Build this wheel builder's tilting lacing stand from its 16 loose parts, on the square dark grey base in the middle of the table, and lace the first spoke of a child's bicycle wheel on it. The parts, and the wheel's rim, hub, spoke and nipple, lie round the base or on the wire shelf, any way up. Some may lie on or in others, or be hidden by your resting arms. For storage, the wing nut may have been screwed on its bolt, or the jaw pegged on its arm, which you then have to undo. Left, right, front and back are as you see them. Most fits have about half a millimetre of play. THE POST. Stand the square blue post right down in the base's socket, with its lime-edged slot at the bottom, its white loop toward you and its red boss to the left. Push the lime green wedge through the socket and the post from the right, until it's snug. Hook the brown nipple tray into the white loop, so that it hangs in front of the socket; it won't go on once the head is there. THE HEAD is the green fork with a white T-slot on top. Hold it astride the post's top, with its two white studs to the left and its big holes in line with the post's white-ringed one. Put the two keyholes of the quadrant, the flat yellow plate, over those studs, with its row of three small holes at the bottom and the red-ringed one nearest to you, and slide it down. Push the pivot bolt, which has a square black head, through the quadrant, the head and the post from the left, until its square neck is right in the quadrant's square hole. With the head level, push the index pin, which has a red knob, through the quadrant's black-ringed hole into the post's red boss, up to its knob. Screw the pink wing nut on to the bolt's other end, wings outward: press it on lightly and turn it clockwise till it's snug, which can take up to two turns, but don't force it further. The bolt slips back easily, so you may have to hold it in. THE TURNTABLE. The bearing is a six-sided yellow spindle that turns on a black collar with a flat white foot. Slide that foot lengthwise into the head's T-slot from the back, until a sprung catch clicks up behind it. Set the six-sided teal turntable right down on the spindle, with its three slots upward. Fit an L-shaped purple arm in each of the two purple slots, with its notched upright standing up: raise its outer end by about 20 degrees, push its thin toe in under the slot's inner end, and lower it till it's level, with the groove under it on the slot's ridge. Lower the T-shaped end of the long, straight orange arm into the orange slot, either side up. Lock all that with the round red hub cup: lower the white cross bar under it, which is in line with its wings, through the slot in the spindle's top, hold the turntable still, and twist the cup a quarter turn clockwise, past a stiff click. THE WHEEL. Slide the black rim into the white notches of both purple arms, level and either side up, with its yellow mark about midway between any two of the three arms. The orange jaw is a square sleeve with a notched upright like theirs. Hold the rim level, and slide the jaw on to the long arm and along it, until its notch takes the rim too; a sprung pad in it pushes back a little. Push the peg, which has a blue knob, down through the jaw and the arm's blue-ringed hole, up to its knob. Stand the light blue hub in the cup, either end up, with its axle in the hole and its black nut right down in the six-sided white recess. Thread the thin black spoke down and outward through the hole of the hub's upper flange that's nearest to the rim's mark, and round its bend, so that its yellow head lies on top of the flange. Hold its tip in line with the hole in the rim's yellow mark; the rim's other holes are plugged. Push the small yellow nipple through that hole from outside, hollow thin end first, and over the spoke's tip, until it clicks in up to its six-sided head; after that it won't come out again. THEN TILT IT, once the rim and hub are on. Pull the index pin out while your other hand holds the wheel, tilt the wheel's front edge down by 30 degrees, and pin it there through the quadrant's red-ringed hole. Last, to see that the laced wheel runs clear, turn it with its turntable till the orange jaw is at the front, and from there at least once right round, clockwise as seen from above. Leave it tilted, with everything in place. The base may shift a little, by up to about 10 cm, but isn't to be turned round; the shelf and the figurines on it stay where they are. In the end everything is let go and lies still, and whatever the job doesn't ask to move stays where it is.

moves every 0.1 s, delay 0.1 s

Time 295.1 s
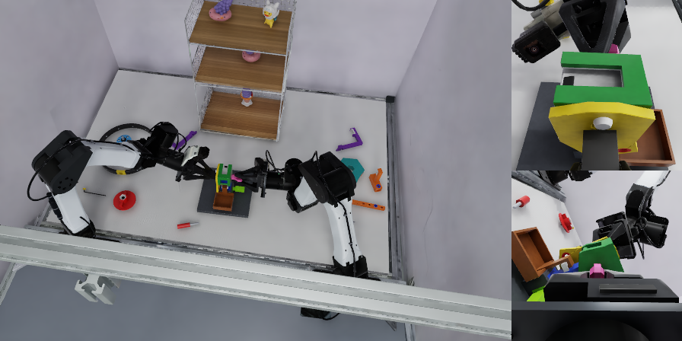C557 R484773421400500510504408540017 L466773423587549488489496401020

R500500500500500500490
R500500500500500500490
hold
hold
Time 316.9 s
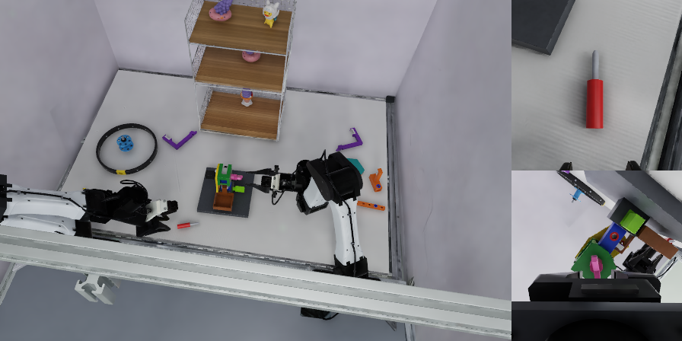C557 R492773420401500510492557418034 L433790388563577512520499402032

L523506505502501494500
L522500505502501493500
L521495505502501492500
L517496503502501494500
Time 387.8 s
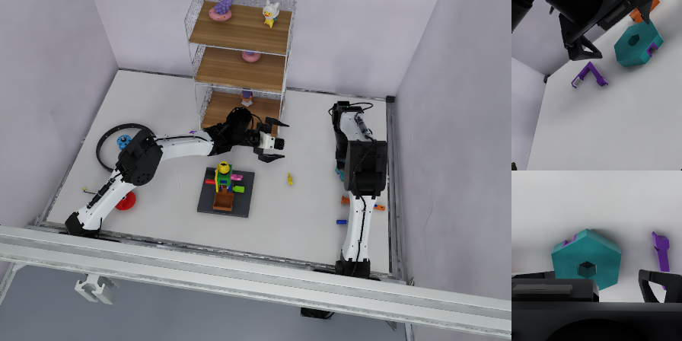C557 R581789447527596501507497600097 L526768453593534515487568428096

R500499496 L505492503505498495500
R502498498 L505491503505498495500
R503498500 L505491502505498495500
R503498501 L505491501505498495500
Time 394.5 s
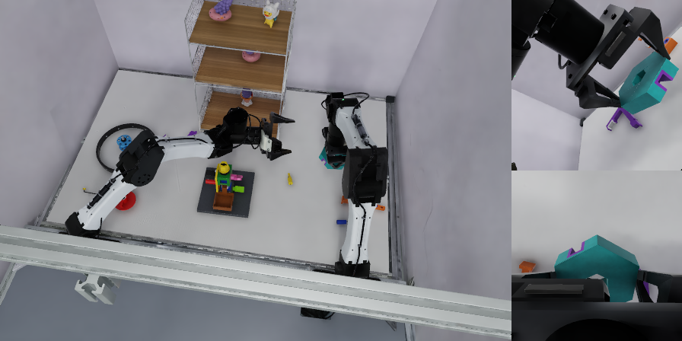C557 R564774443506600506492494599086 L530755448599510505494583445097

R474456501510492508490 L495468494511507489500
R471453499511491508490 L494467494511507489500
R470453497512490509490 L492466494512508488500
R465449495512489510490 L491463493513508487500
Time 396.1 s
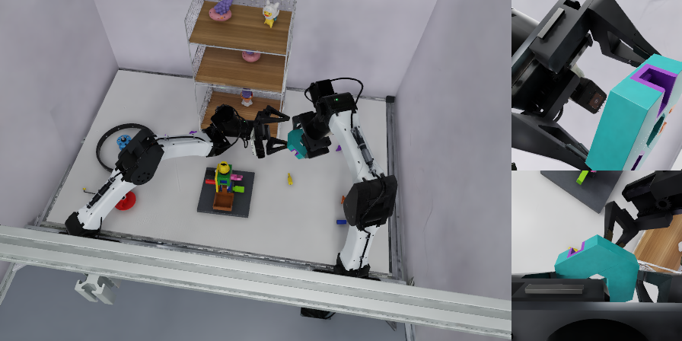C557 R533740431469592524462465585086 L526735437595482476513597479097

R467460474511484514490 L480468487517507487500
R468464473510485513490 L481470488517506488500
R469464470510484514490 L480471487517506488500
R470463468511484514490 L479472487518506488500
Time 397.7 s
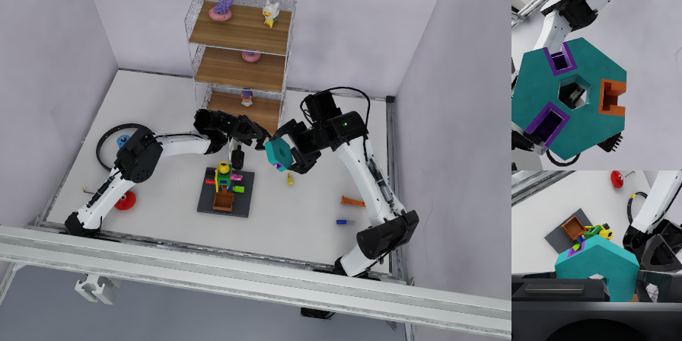C557 R515719407439576522448441562086 L510725419575476439550582529097

R494490502505498504490 L487480492513501491500
R496492502504499503490 L490479493511501492500
R498495501502499502490 L492479493510500493500
R499498500 L493478491509500493500
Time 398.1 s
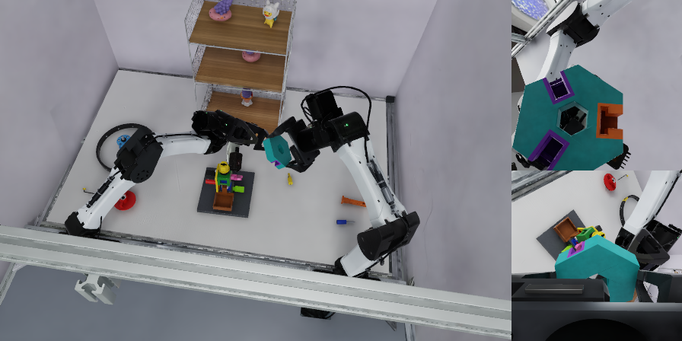C557 R514717408437573525450437559086 L508726417573478435554577535097

L494476490509500493500
L495477491506500494500
L496480494504500496500
L497484496
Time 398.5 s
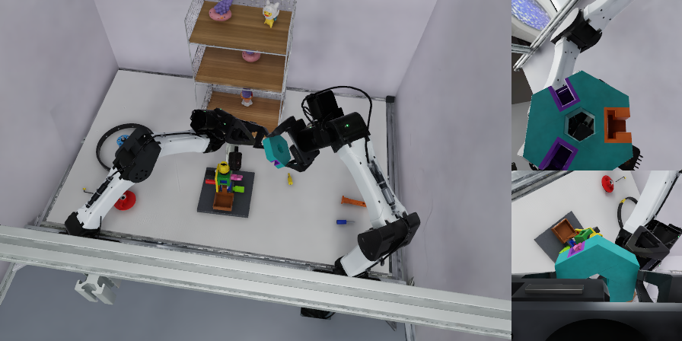C557 R514716408436573525450436558086 L507724416572479434558571540097

L497485497
L497484497
L497484497
L498485497
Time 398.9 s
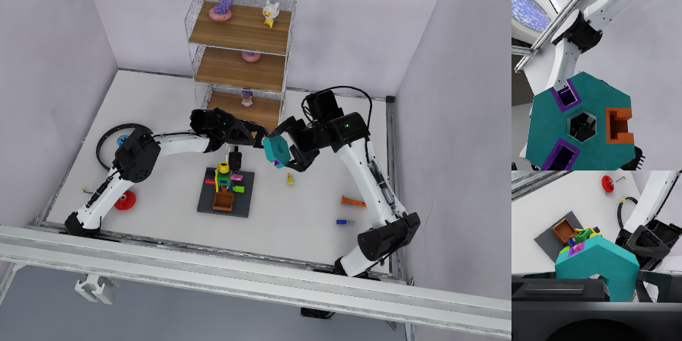C557 R514716408436573525450436558086 L507723416572480433558571541097

L498488498
L500494499
hold
L503504501
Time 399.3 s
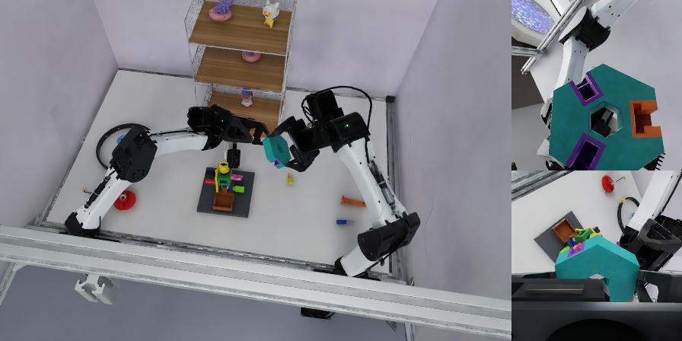C557 R514716408436573525450436558086 L505718415571479433560568542097

L503504501
L502504501
L502504502
L501503502
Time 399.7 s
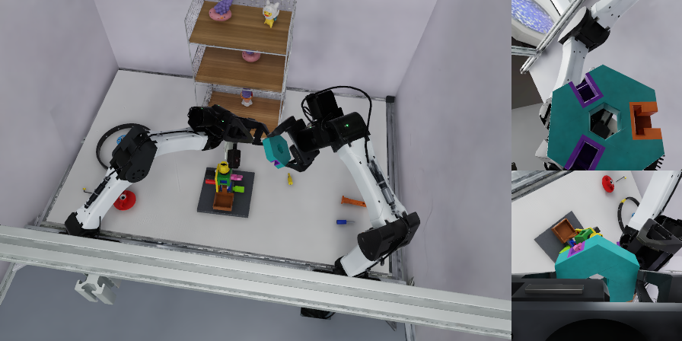C557 R514717408436573524450436558086 L506719415571479433560569542097

L501503502
L501503502
L509504498498499501500
L518504494496499502500
L521503490496499502500
L521500487497499501500
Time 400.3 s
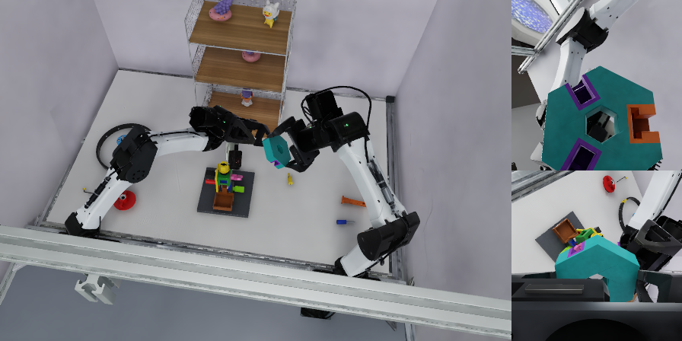C557 R514717407436573524449436558086 L508719413571480433559570541097

L518497490
L514494494
L511492497499498498500
L510490497499498498500
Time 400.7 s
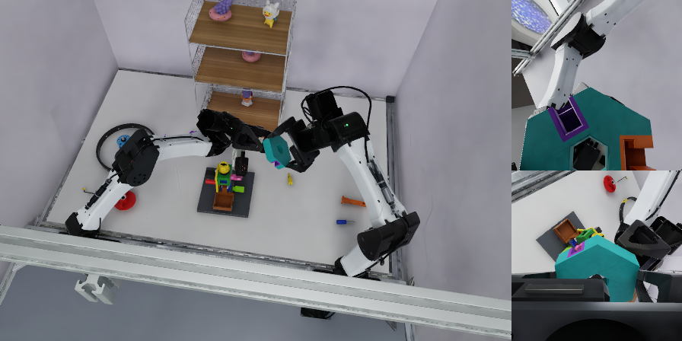C557 R514717407436573524449437559086 L512721409571480432558571540097

R500498501 L510488495498499498500
R499498501 L511488492498499498500
L512487490497499498500
L514488488497500499500
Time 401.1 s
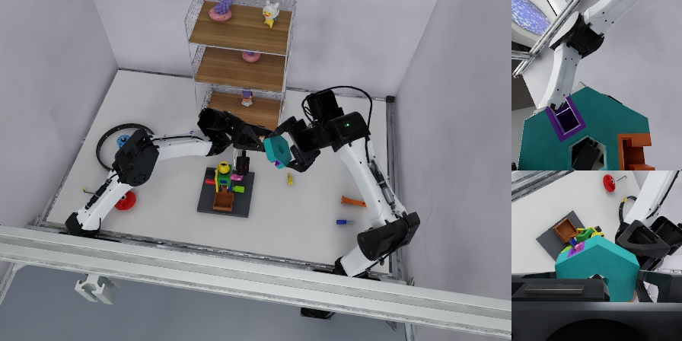C557 R514717407436573524450437559086 L513721410571481433558570542097

R499500502 L513487488496500499500
R498501503 L512487490496500499500
R497503504 L511489491495499500500
R497504504 L510490492495499500500
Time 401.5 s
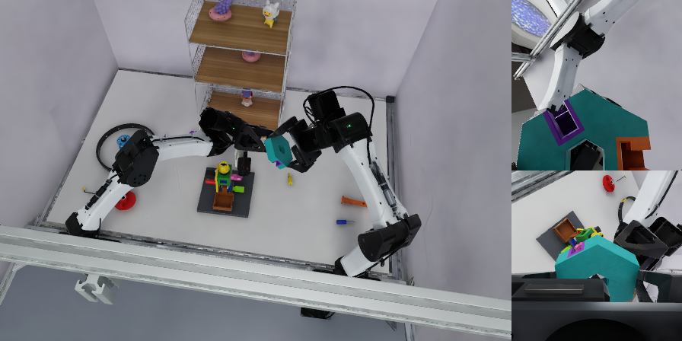C557 R515716407436573525450436558086 L513720409571481432559569542097

R497504504 L510490492495499500500
R497504504 L510490492495499500500
R497504504 L509490493495499500500
R496504504 L509490493495499500500
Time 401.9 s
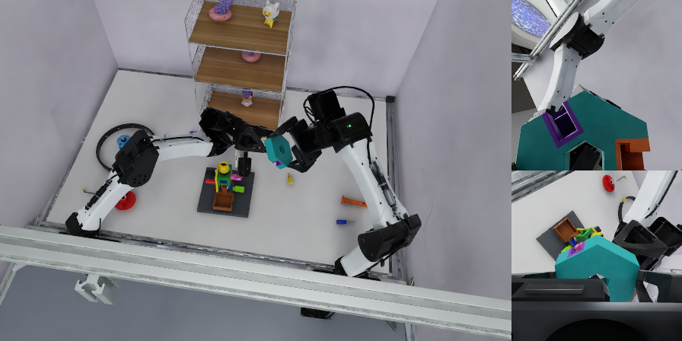C557 R515716407436573525450436558086 L514720408571481432559569542097

R496504504 L509489493495499500500
R496504504 L503490497495500499500
R496504504 L497491501495500499500
R496504504 L497491500495500499500
R497504504 L494493504496500499500
R498505504 L492496508496500499500
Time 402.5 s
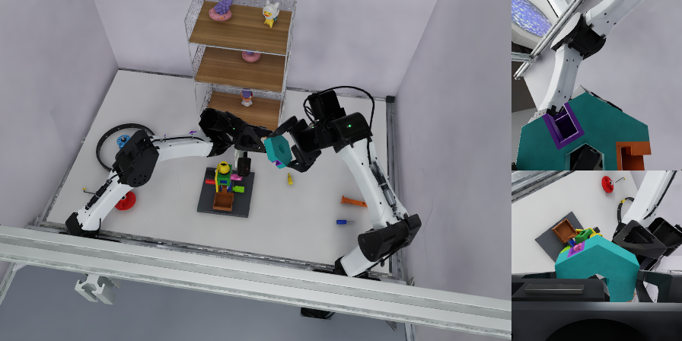C557 R515715407436572525450436558086 L513720408571481432559570541097

R498505504 L491497511497499499500
R498505503 L493498509497499499500
R500502502 L493501512497498499500
R502498500 L492503515498498500500
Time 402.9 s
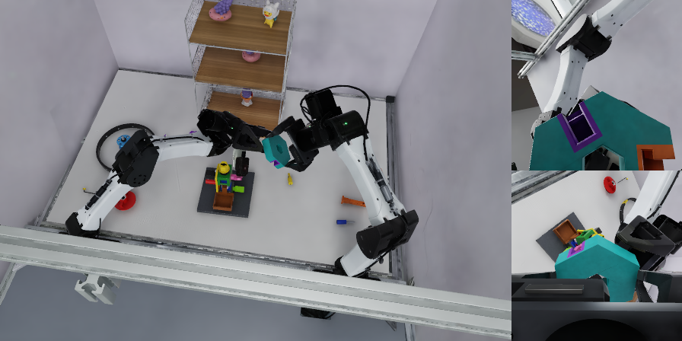C557 R513717408436573523449437559086 L512719408569480431560570539097

R503497499 L492504516498498500500
R503497498 L492504517
R502497497 L492506515
R502497497 L494507512
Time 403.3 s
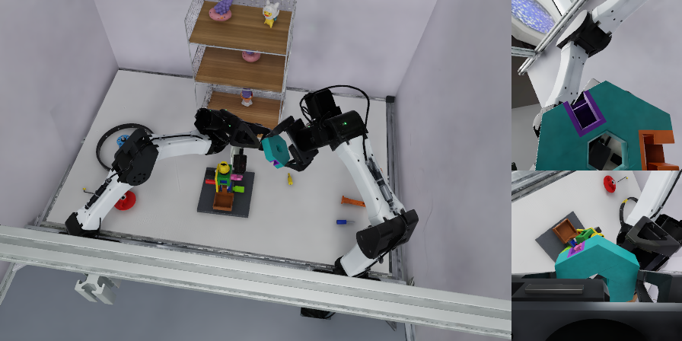C557 R513717408436573523449437559086 L510718410570479432559570539097

R502498497 L496508510
L497508509
L498509508
L499509509
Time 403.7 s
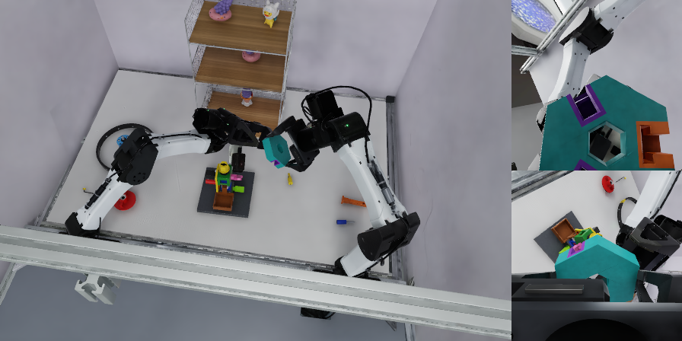C557 R514716408436573525450436558086 L509718411570478432560570539097

L499510509
L499510508
L500507506
L500502501
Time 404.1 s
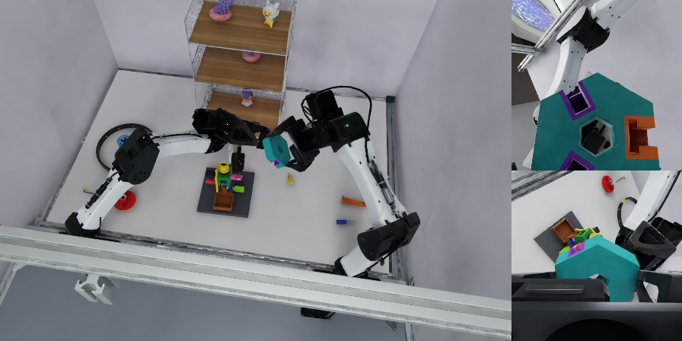C557 R514716408436573525449436558086 L509720413571478433559571539097

L500499498
L500497497
L500497498
L503497496
